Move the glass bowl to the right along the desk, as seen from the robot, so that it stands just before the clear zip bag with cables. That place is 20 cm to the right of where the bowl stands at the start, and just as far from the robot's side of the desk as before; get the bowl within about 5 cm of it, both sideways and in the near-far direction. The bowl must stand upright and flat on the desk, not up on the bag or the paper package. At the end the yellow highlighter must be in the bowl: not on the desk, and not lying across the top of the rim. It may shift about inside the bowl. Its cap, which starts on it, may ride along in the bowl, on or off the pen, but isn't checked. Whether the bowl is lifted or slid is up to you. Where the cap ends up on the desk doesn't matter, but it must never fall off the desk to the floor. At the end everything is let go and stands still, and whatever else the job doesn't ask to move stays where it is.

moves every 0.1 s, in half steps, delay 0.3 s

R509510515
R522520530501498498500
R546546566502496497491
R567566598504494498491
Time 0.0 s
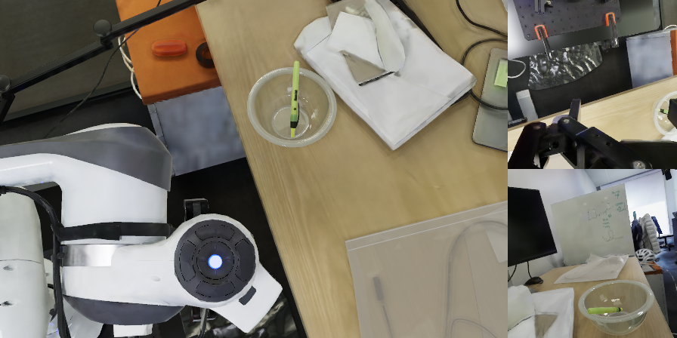C568 R479727307486596525492474596088e369662288

R579586619504494498487
R586596628503494499494
R586604631503494499489
R587604629504494500494
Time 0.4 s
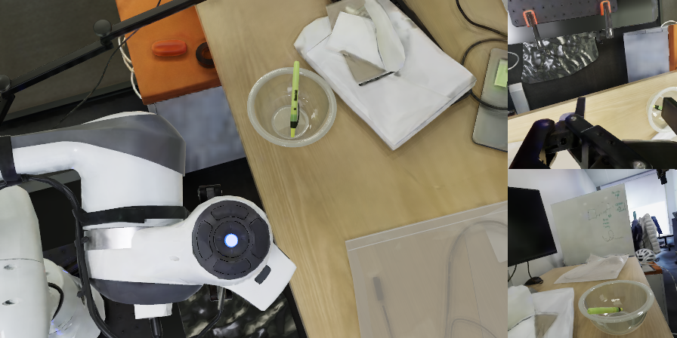C568 R485732316488596526488472595078e374659288

R586608628504494500489
R587608626503494499494
R588608625503492499489
R589610626504490498494
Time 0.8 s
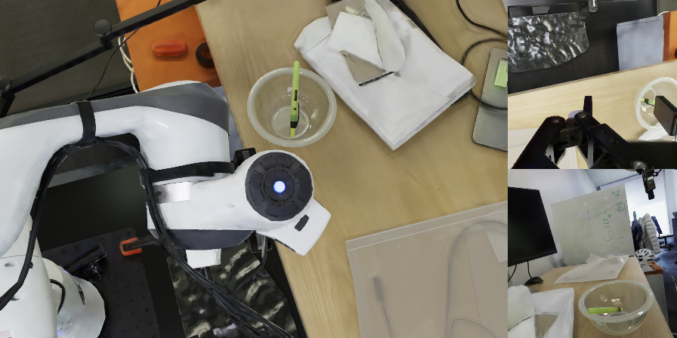C568 R497747336489595528484470594065e391651290

R590614624504490498494
R590620624504488498500
R587624622505488496500
R583626621505488496500
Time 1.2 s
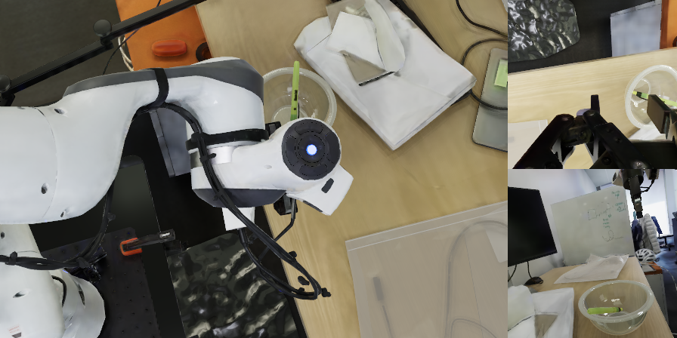C568 R507763354489595530481469593053e413647299

R574620609505490496500
R567612600505490496500
R556586577505492496500
R547562557505494496500
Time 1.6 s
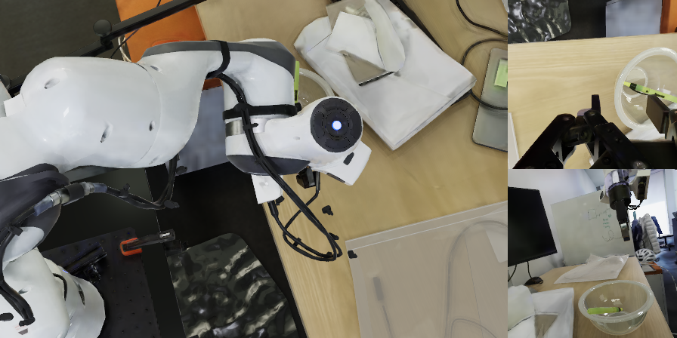C568 R516781371489594531476467591052e434650313

R535532535
R525510520
R518498513
R513492510
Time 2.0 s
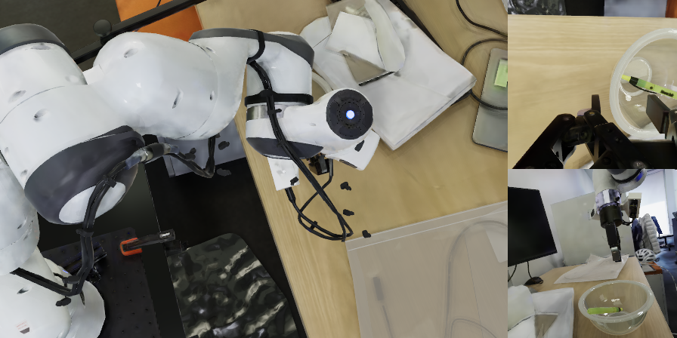C568 R522795382489594531473467590052e448657324

R509494505
hold
hold
hold
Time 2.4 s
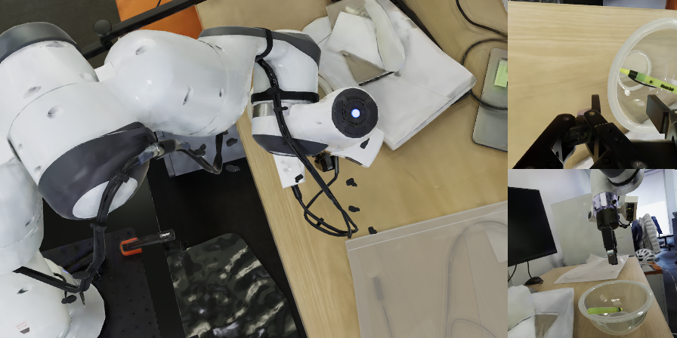C568 R525796384489594532472466590052e450658325

hold
hold
hold
hold
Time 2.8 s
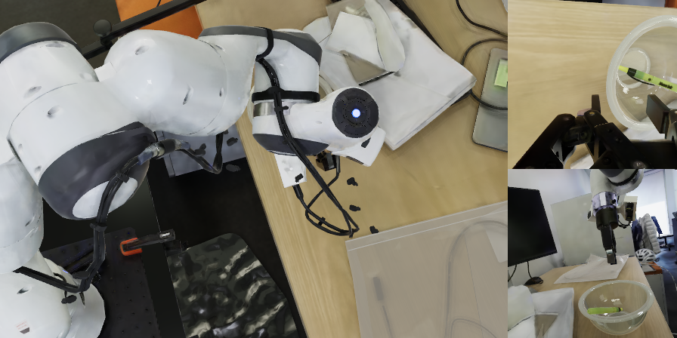C568 R525795384490594533471466589052e450658326

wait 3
R496516502
R495532509
R491558515
R489580521
R491588523
R494586525
R502564523
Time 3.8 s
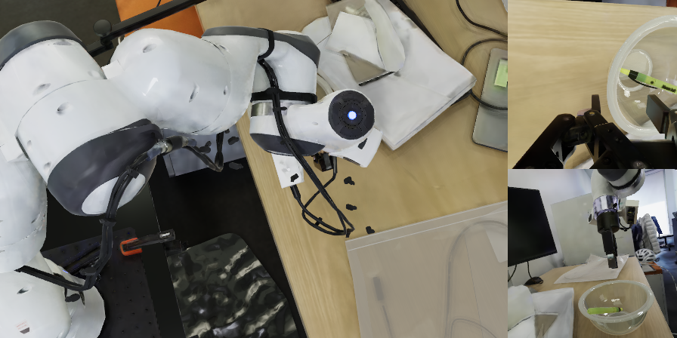C568 R524800386490594533471465589052e452660327

R509544520
R514522516502500501460
R514508511502500501460
R512500507502500501460
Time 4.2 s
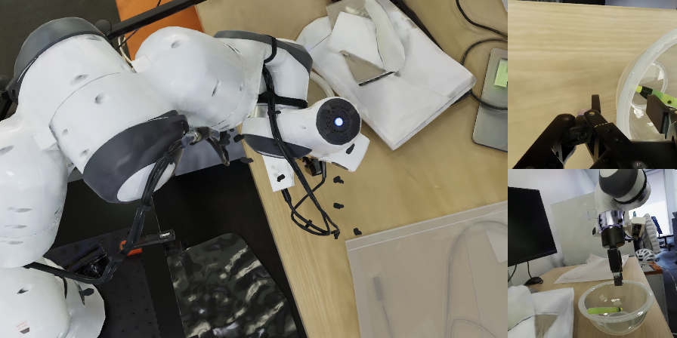C568 R521812388490594532471466590052e457665332

R510498506502500501462
R506498506502500501472
R506498506502500501483
R502500504502500501485
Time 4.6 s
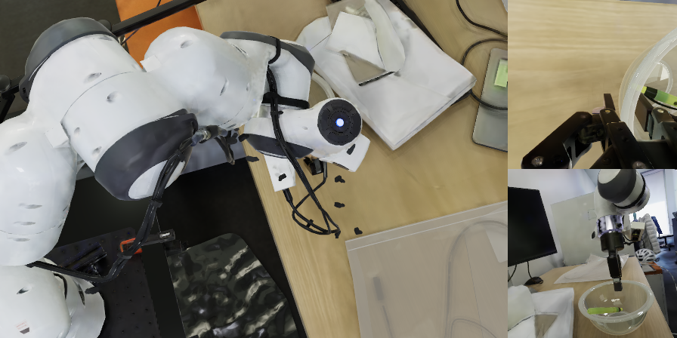C568 R522814389490594532472466590023e459667333

R502500501500500500485
R501500503500500500485
hold
R505496491
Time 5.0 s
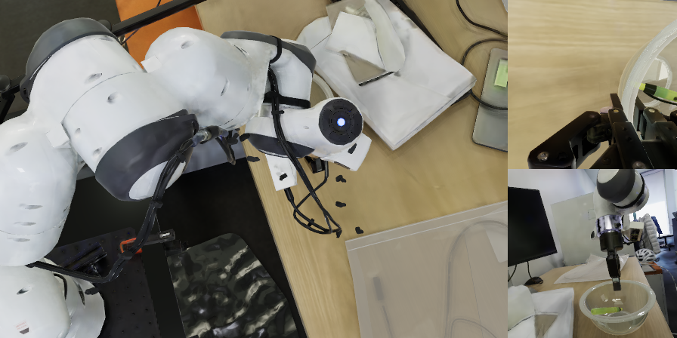C568 R522814390490594532472466590015e459667333

R508494479
R517494449
R524494423
R530494394
R530492375
R527492369
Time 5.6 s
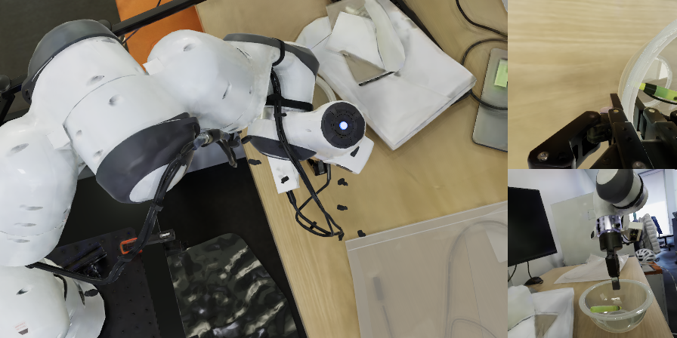C568 R524814387491594533472466590015e460668332

R522490365
R516490367
R514488367
R508488376
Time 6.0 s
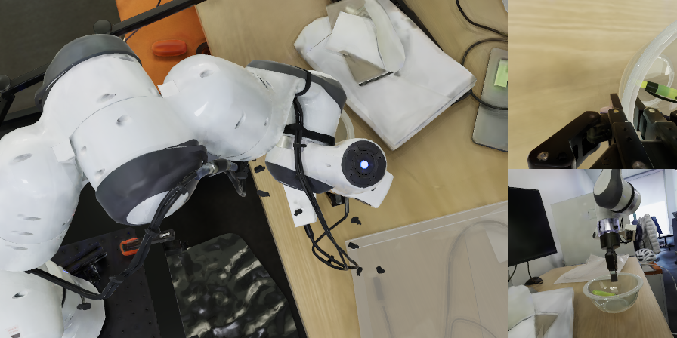C568 R532815371491594533472465590015e463667327

R508488385498496503490
R502490409498496503490
R498492431
R492492460
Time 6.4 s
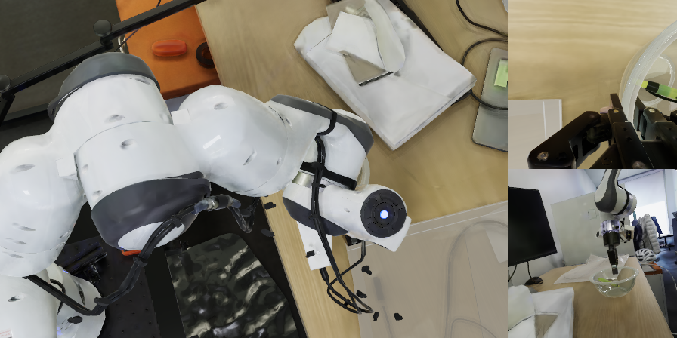C568 R538815353492594534473465590015e465667320

R489492479498496503490
R487492490496496502490
R486492492496496502490
R486492492
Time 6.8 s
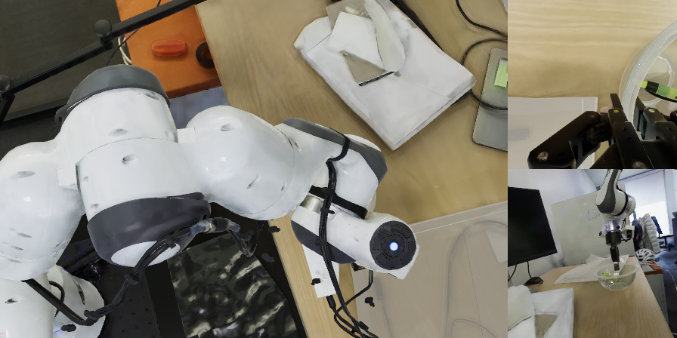C568 R540815343491594534473465590015e466667317

R486492492
R486492492
R487492494
R489492495
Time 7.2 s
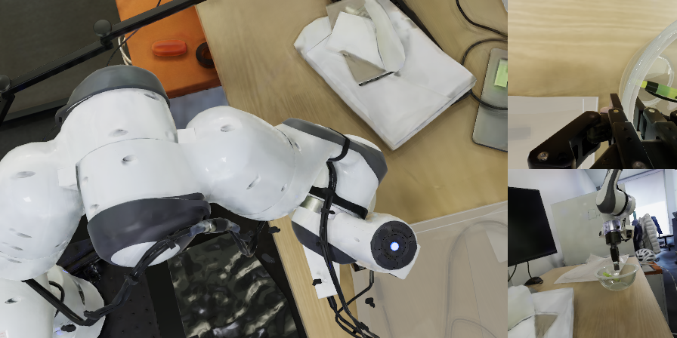C568 R540815343491594534472465589015e466667317

R489494498
R491494499
R494494501
R496496502
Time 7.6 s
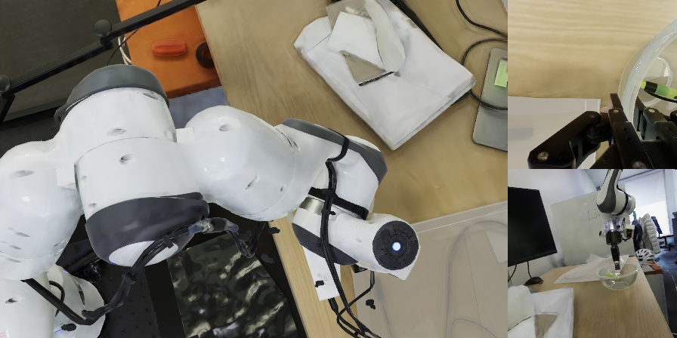C568 R539814342490594533471466589015e466667317

R501496503
R503496502
R503496502
R505498503
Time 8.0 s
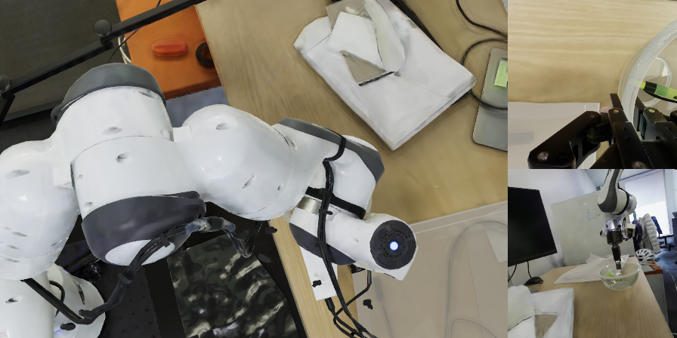C568 R538814342489594532472466590015e465666317

R505498503
R505498503
R503498502
R504498500
R504498500
R504498500
R504498500500500500538
R503498499500500500538
R504490498500500500536
R502486492500500500526
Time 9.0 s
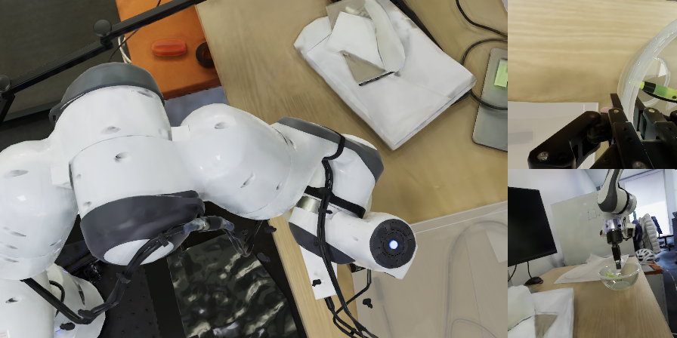C568 R538814342489594532472466590015e465666317

R502464482499500502517
R501442472501498503507
R501412463501498503536
R503392457501498503536
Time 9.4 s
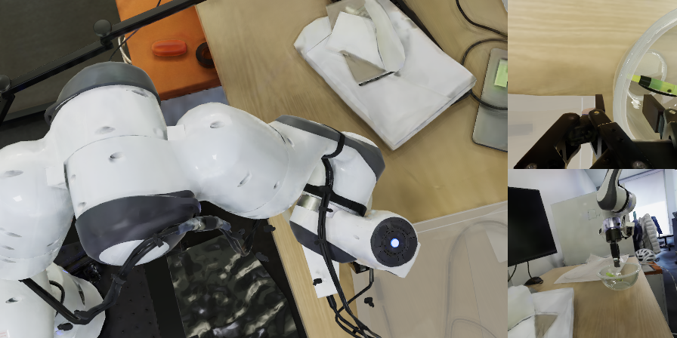C568 R539811342491594532472466590049e463665316

R499394460501500503532
R497406463501500503522
R491444476501500503513
R488478485
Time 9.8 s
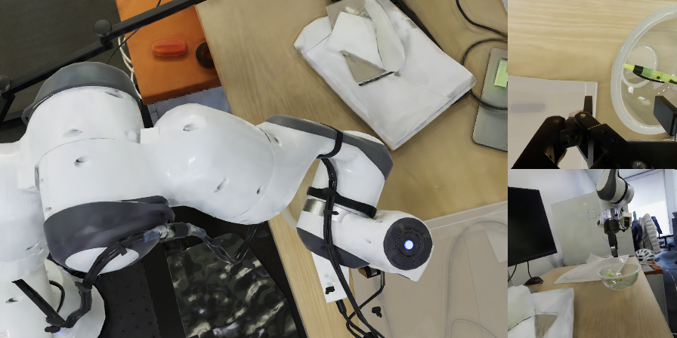C568 R542798338491594532471467590070e458660313

R485504491
R486516492499498506500
R488518493499498506500
R494514494
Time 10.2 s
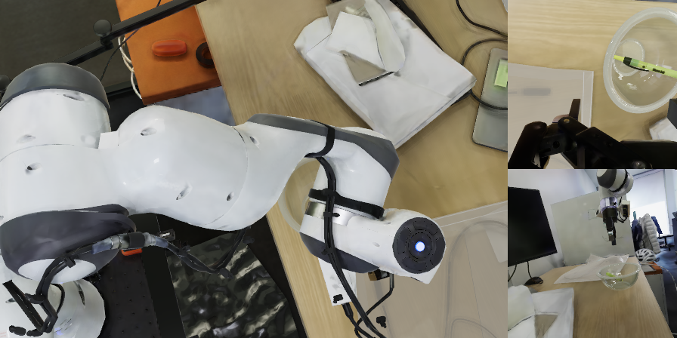C568 R543787335492594533472466590087e451656310

R500510496
R505508496
R506506499
R506502501
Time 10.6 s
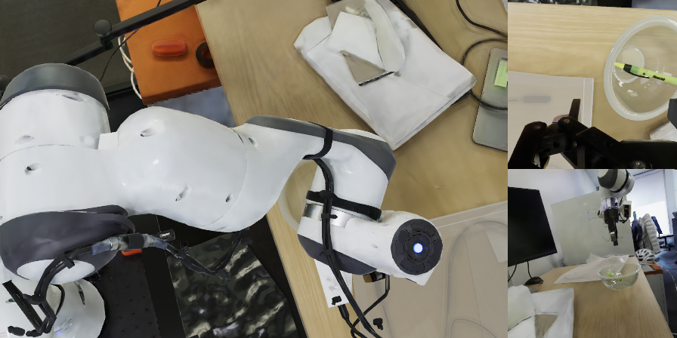C568 R540788334490594533472466590087e451656310

R508500502
R510498504
R507498504
R505500503
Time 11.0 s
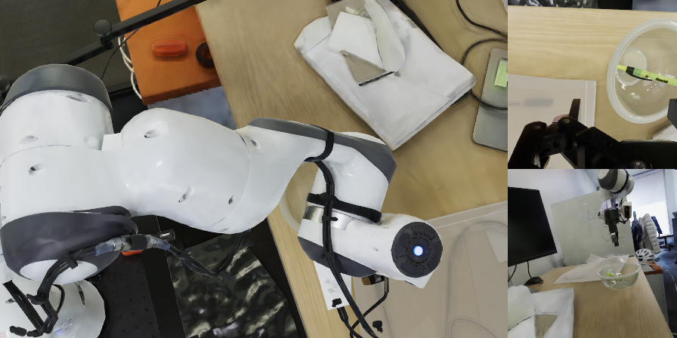C568 R540789333489594532472466590087e451656310

hold
hold
hold
hold
